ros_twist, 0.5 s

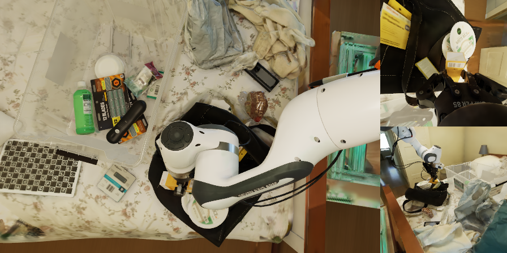R 587 328 147, -9 32 -94, 8 95 31, 44. Camera 582 269 1038, 2 -13 -99, -99 -16 0

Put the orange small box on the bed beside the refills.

twist: {linear: {x: 0.000, y: 0.001, z: -0.002}, angular: {x: 0.00, y: 0.00, z: 0.00}}
gripper: {position: 0.004}
